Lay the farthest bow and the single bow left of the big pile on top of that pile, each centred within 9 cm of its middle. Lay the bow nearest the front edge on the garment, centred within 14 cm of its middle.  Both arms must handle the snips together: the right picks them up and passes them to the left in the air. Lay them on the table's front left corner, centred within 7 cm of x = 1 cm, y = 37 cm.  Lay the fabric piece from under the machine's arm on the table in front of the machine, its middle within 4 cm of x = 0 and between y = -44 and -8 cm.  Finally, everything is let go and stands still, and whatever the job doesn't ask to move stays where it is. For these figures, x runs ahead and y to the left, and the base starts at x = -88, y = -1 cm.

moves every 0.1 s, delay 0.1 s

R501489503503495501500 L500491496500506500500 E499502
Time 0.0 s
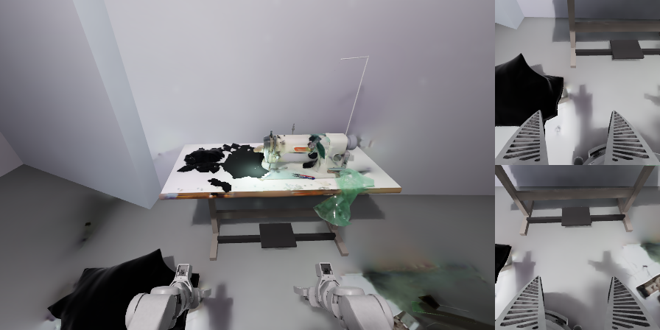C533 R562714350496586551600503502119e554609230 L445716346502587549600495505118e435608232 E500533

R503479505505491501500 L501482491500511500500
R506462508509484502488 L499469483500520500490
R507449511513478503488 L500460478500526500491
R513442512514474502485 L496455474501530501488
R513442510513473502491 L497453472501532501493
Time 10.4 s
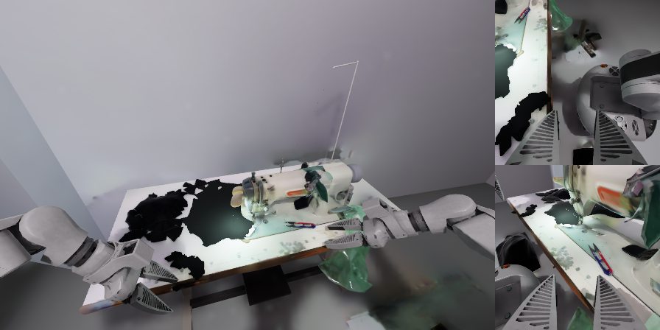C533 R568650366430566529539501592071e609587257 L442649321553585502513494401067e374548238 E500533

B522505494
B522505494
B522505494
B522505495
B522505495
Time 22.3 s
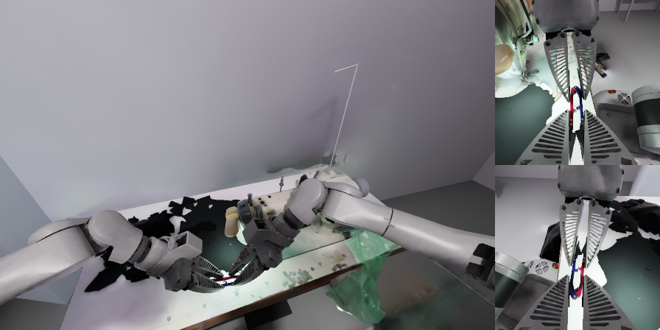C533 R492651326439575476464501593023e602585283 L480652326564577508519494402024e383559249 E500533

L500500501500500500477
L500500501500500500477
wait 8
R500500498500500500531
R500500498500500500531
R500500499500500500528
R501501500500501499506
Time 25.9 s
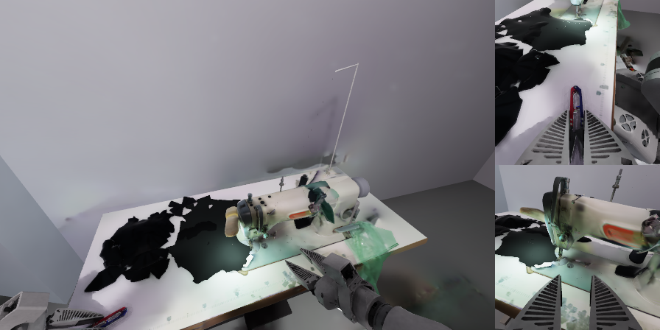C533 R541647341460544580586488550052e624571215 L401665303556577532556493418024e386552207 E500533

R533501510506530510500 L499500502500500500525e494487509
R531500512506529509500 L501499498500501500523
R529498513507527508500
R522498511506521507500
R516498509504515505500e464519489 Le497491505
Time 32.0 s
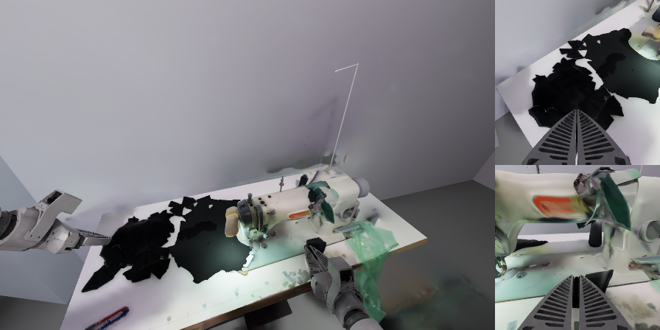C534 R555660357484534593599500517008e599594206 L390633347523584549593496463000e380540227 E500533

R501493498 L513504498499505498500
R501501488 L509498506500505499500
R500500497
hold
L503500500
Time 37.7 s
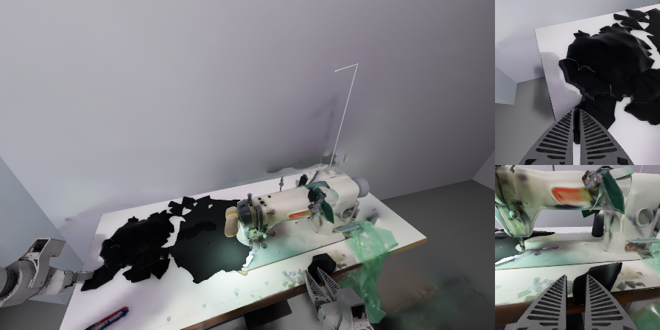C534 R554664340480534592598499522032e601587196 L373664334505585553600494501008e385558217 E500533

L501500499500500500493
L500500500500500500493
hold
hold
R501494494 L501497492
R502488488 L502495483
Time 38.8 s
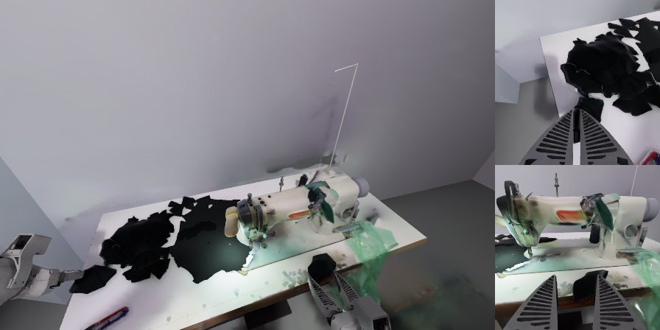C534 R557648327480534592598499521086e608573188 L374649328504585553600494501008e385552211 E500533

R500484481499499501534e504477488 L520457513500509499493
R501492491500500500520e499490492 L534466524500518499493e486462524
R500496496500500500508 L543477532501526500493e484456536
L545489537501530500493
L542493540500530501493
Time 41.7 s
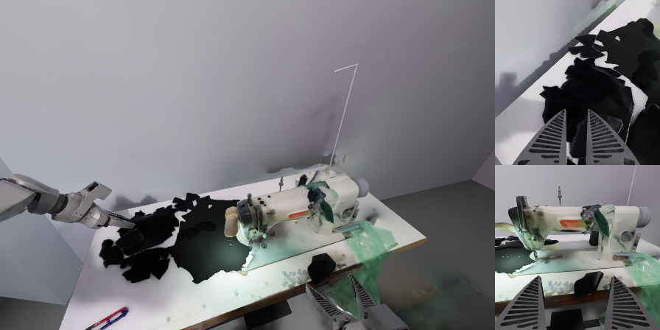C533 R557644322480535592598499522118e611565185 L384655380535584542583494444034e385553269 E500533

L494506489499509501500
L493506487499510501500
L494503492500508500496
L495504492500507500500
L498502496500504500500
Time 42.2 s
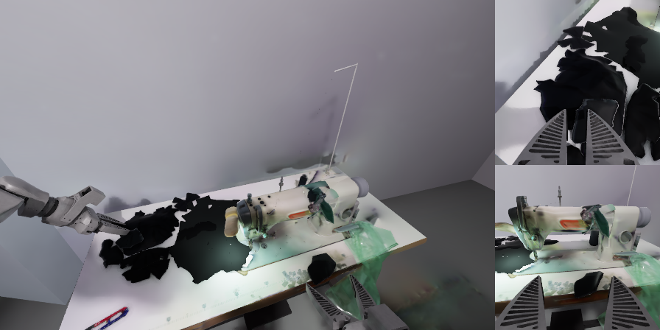C533 R557644322480535592598499522118e611565185 L380658375539585536574494433031e386552272 E500533

hold
L501502500
L501502499
L501502499
hold
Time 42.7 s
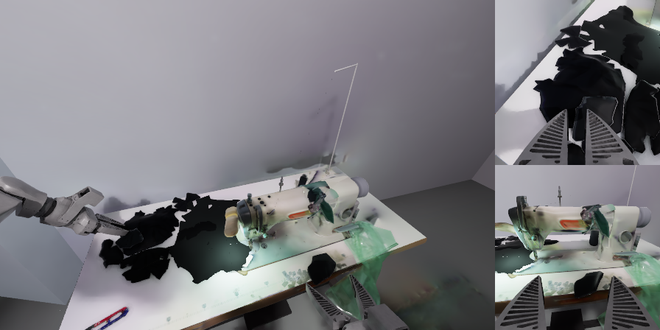C533 R557644322480535592598499522118e611565185 L380658375540585535573494432031e387553273 E500533

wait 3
L500501500
L501502500
L500502500
L500502500
L499503500
L499503500
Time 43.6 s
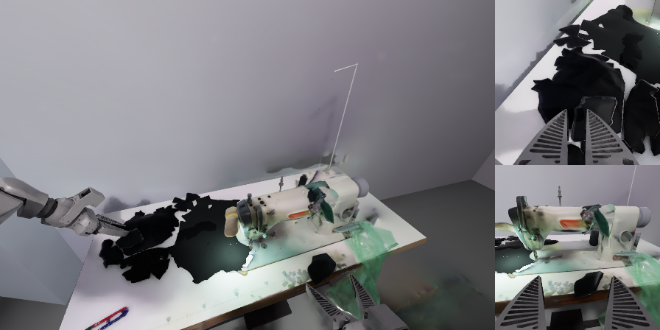C533 R557644322480535592598499522118e611565185 L381659375540585535573494432031e387553273 E500533

L499503501
L499502501e500495502
L499502501e499494502
L497497504
L498499504
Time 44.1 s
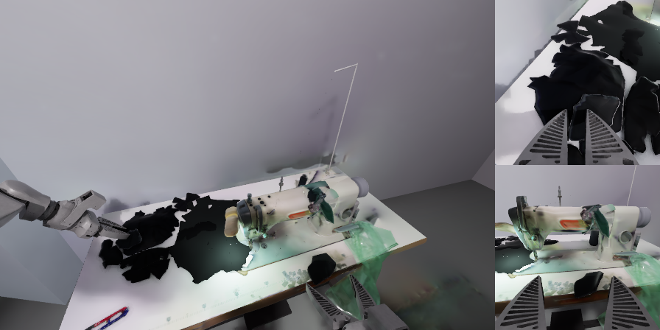C533 R557644322480535592598499522118e611565185 L381661374540585534572494431031e387552274 E500533

L499500502
L500501502
L500502502
L500502502
L500502502
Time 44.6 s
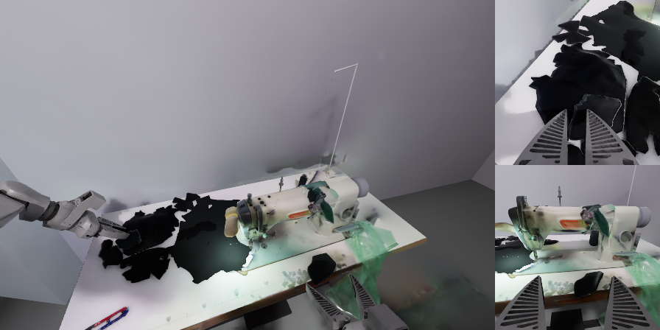C533 R557644322480535592598499522118e611565185 L381662375540585535573494432031e387552275 E500533

L500502501
L500500500
hold
hold
hold
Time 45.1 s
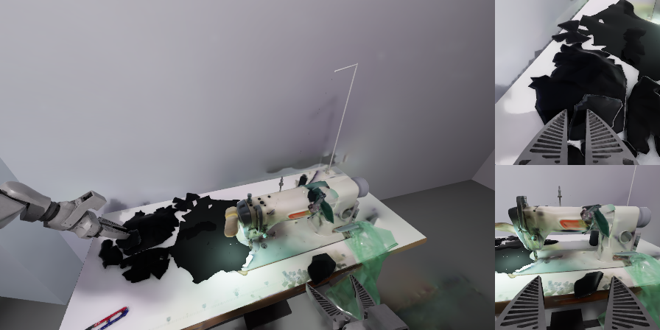C533 R557644322480535592598499522118e611565185 L381662375540585535572494431031e387553275 E500533

L500500501500500499470
L500499501500500500470
L501499501500500500488
L500500500500500500493
L499500500500500500493
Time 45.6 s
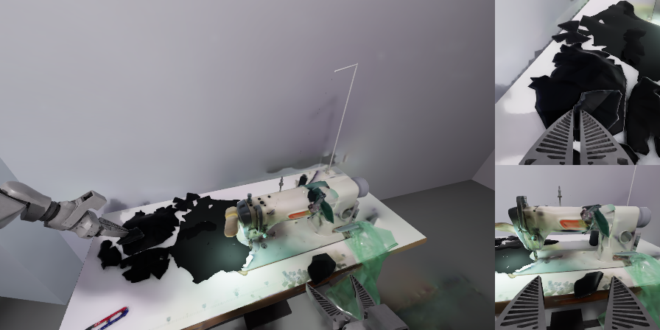C533 R557644322480535592598499522118e611565185 L381662375540585535573494432008e387553275 E500533

L499500500500500500493
hold
hold
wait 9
L503488497
L506477495
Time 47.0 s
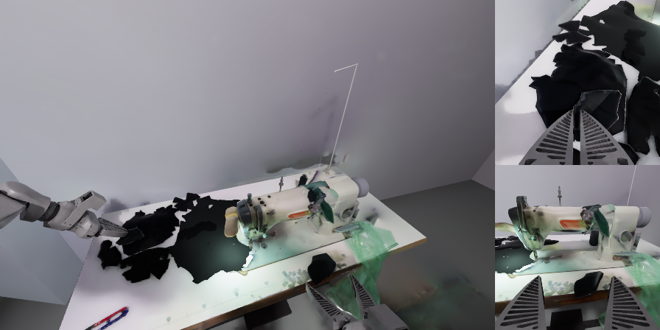C533 R557644322480535592598499522118e611565185 L381660375540585535572494431008e387551273 E500533

L507465491
L508459488
L510456487
L512457487499499501493
L524468494499495501493
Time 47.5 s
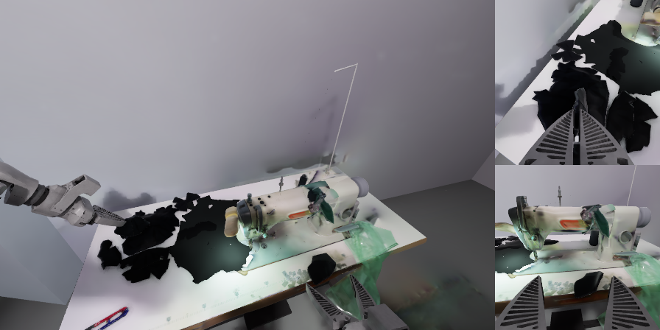C533 R557644322480535592598499522118e611565185 L387639372541584536573494432008e382541263 E500533

L535479500499492500493e498489483
L543491503499491500493e498508488
L549506501498491499493
L531517509498493498493
L509519520499495499493e505534517
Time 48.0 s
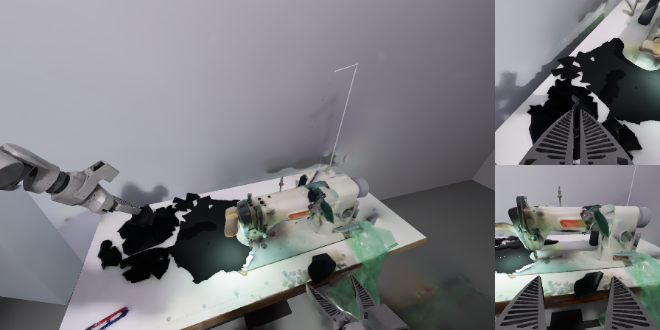C533 R557644322480535592598499522118e611565185 L405635375535584541582494443008e382540260 E500533

L487518527501497499493e507530520
L483519524
L478520522
L479518521
L483518519
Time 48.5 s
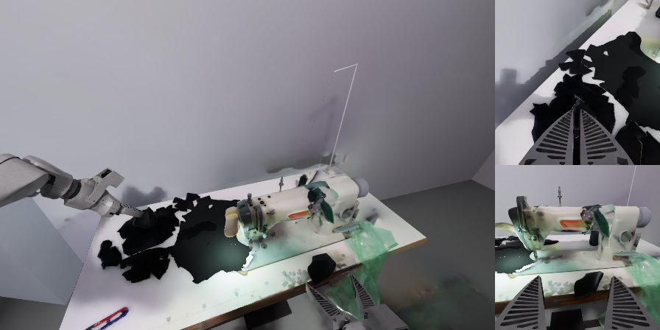C533 R557644322480535592598499522118e611565185 L395647385534584542583494445008e385550269 E500533

L485520516
L488517514
L489515512
L495507508501500500529
L500501505500499500529
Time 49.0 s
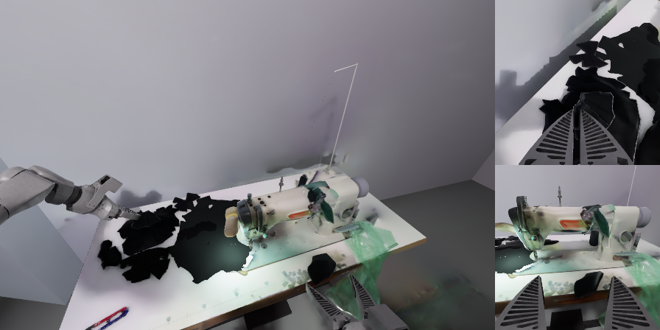C533 R557644322480535592598499522118e611565185 L388655390534584543583494445014e389554277 E500533

L501499502500500500522
hold
hold
hold
hold
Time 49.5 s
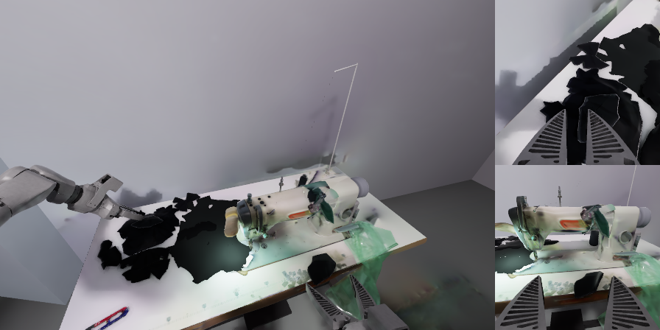C533 R557644322480535592598499522118e611565185 L389655390534584543583494445034e389555278 E500533

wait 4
L506492505500498500500
L512484510
L525487521501492499483
L534494530501486499483
L540507526499487499482
L539513523499489499493
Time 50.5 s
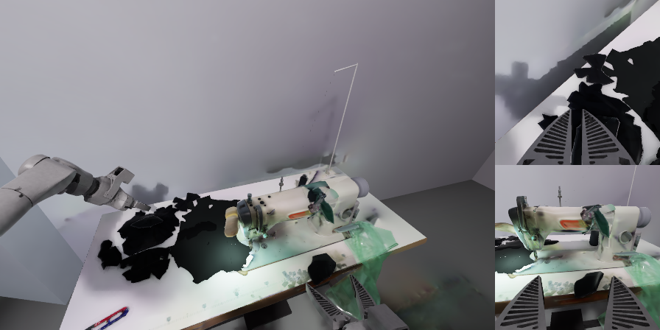C533 R557644322480535592598499522118e611565185 L398653399525585547591495459011e392558280 E500533

L529515517501494498500
L520518509
L508512503
L503505501
hold
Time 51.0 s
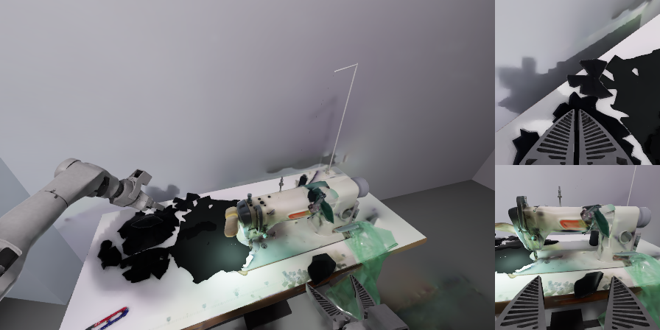C533 R557644322480535592598499522118e611565185 L406659404524584549593494464005e396563284 E500533

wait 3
L500501500
L500502500
hold
L500503499
L500503499
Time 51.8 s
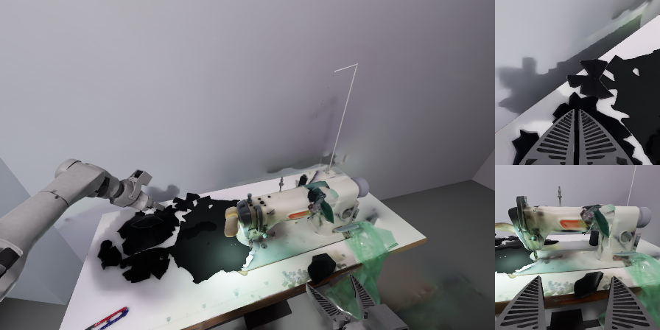C533 R557644322480535592598499522118e611565185 L406659404524584549593494464005e397563284 E500533

L500504499
L500504499
L500504499
L500503499
L500504499
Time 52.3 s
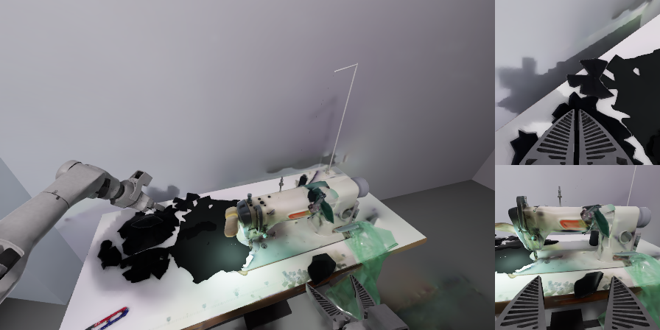C533 R557644322480535592598499522118e611565185 L407660404524583549593494464005e397564284 E500533

L499505499
L499504498
L499504499
L500504499
L500503499
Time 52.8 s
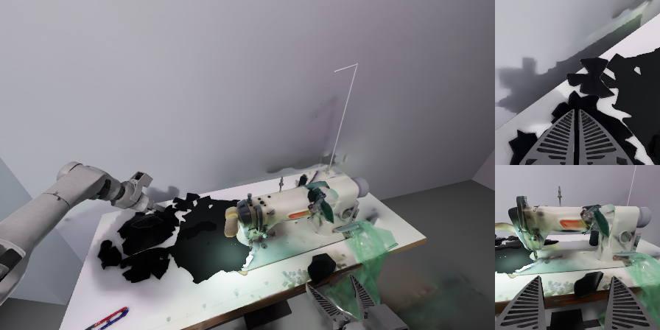C533 R557644322480535592598499522118e611565185 L407661404524584549593494464005e397564284 E500533

L499503499
L499504499
L499504499
L500504499
L500504499
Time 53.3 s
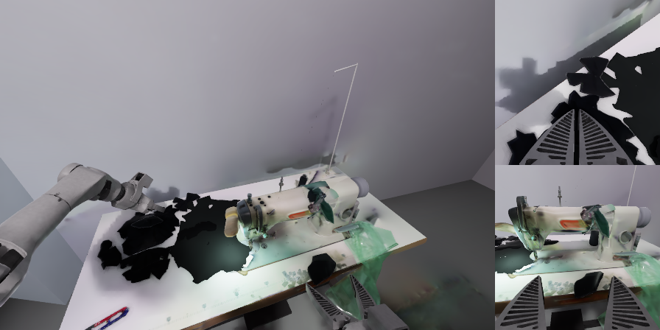C533 R557644322480535592598499522118e611565185 L407662404524583549593494464005e397564285 E500533

L500504499
L500500500
L500500500
hold
hold
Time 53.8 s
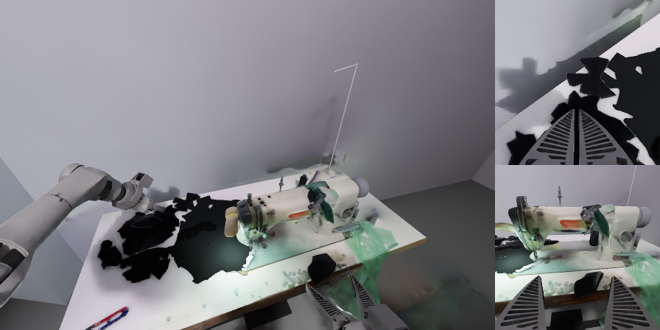C533 R557644322480535592598499522118e611565185 L407662405524583550593494464005e397564285 E500533

hold
L499501497
L498501495
L498501494
L498501494
L499501494
L499501495
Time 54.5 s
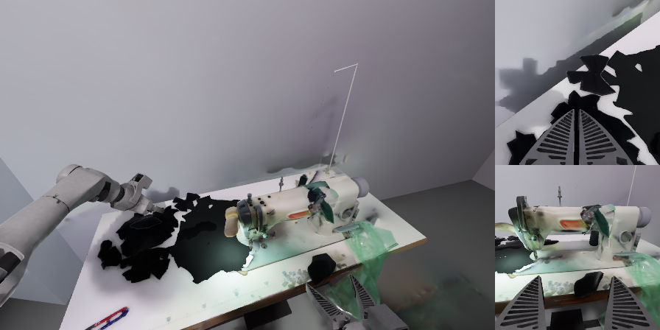C533 R557644322480535592598499522118e611565185 L406662403524584549593495464005e397565283 E500533

L500501496
L500501496
L500501496
L500501496
L500501496
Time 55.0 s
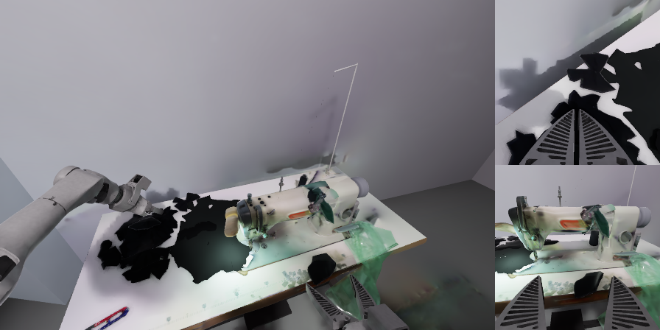C533 R557644322480535592598499522118e611565185 L405663402524584549593495464005e396565282 E500533

L500501496
L500501496
L500501496
L500501496
L500501496
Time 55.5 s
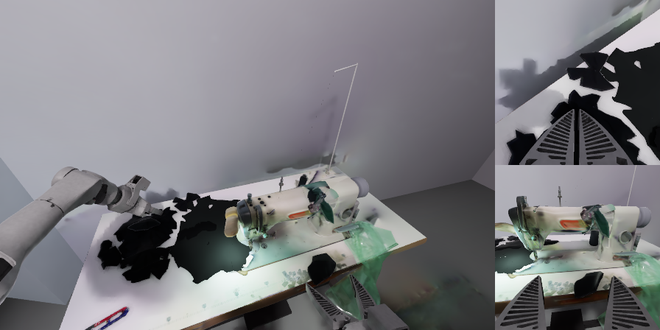C533 R557644322480535592598499522118e611565185 L405663401524584549593495464005e395565281 E500533

L500501496
L500501495
L500501495
L500501496
L500501498
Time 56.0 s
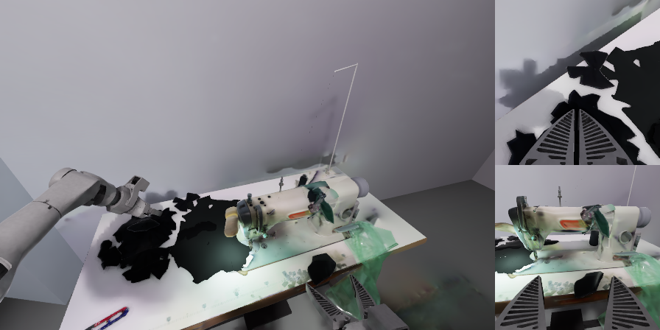C533 R557644322480535592598499522118e611565185 L405663400524584549593495464005e395565280 E500533

hold
hold
L500500500
hold
hold
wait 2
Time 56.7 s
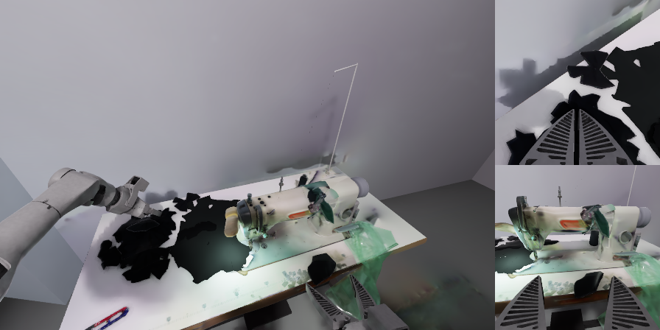C533 R557644322480535592598499522118e611565185 L404663400524584549593494464005e395565280 E500533

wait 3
L501491502
L501481504
L507475521503494500510
L512473537505487500510
L520482546505483498517
L523491549506481497513
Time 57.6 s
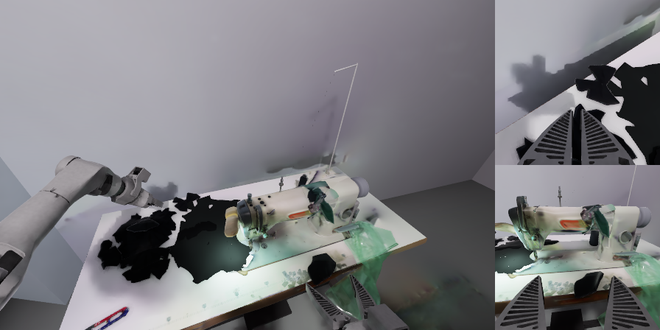C533 R557644322480535592598499522118e611565185 L406654410515582556598496480019e399567284 E500533

L520497538505485497512
L518499525503491498507
L508497514501495499500
L502497506
L497497503
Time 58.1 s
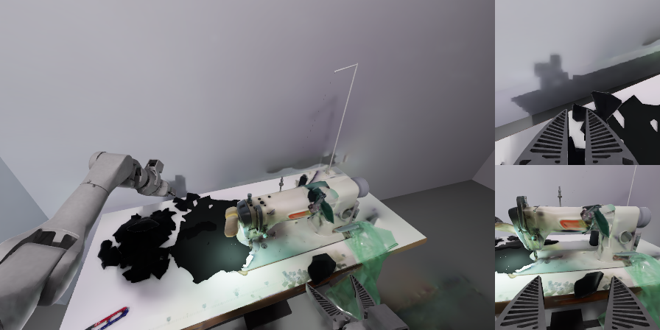C533 R557644322480535592598499522118e611565185 L413654421508579561600493495029e409572292 E500533

L496497502
L497497502
L497497502
L498498502
L499498501
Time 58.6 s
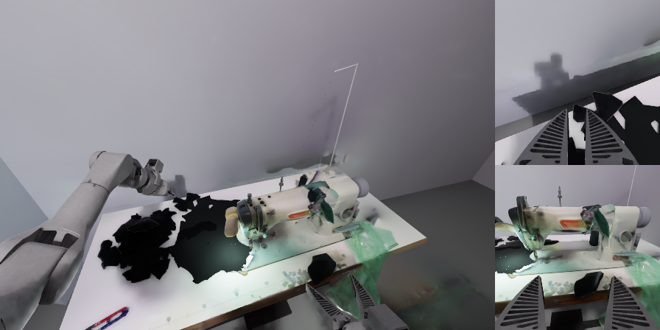C533 R557644322480535592598499522118e611565185 L412654421507579561600494496029e409572292 E500533

L499498501
hold
hold
hold
L500509505
L501517511500499500500
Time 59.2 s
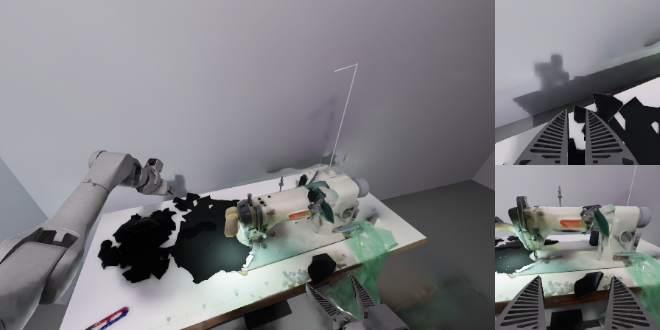C533 R557644322480535592598499522118e611565185 L412656422507579561600494497029e411572294 E500533

L503521512
L504520512501499500500
L503517509
L503514505
L502506503500500500471
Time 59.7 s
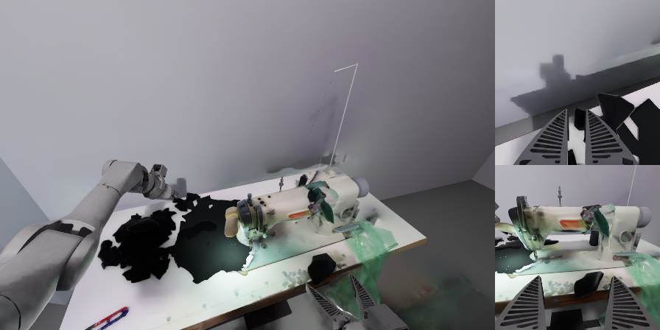C533 R557644322480535592598499522118e611565185 L412664426505579562600495498029e414571297 E500533

L502502501500500500471
L501500500500500500488
L501501500500500500493
L501501500500500500493
L501501500500500500493
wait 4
L501489499
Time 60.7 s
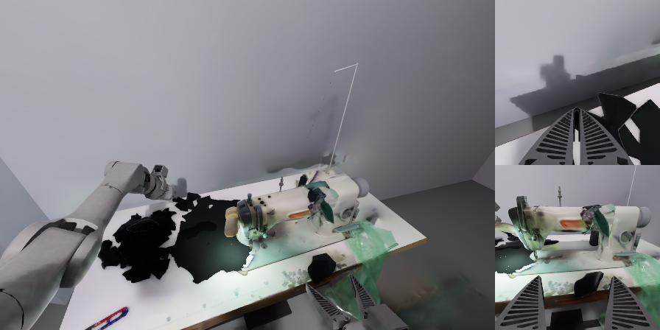C533 R557644322480535592598499522118e611565185 L413664427505578562600495498008e414570298 E500533

L503477499
L505459500
L507448500
L508441497
L509439494
